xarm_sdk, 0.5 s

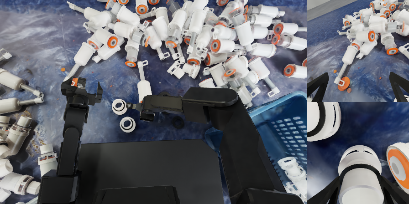R 347 -30 63, 1 4 -100, 99 -17 0, 64. L 435 224 286, 92 0 -39, -12 -95 -29, 99. Camera 162 -11 955, 26 -6 -96, -4 -100 5
right.set_servo_cartesian([346.7, -29.9, 63.2, -179.9, -2.2, 80.2])
right.set_gripper_position(542)
left.set_servo_cartesian([435.4, 224.1, 285.7, -143.8, -61.0, -39.7])
left.set_gripper_position(844)

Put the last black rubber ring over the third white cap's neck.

right.set_servo_cartesian([344.0, -32.3, 52.6, -179.8, 0.1, 80.8])
right.set_gripper_position(516)
